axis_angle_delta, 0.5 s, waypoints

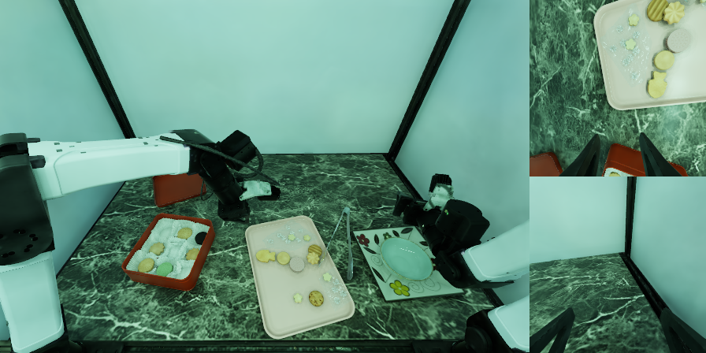R 352 -434 123, 96 -24 -15, -24 -97 -2, 94. L 295 60 126, 16 -28 -95, -99 -9 -14, 46. Camera -87 1 580, 76 1 -65, 0 -100 -1

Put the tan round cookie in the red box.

right position: 0.0 0.0 0.0; rotation: 0.04 -0.83 0.56 0.1
left position: -6.6 -10.0 -5.6; rotation: 0.64 0.66 -0.38 11.9; gripper: 4.5
